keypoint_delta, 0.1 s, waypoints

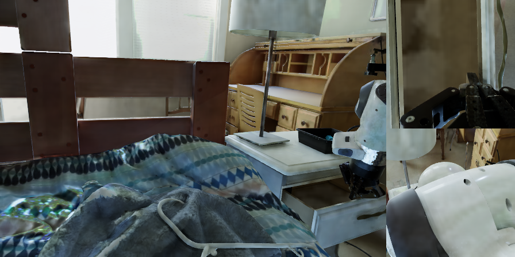R 474 354 676, 17 90 41, 36 33 -87, 0. Camera 359, 1 25 97, 100 -4 0

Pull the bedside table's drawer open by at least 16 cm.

R533492475499515468497508475
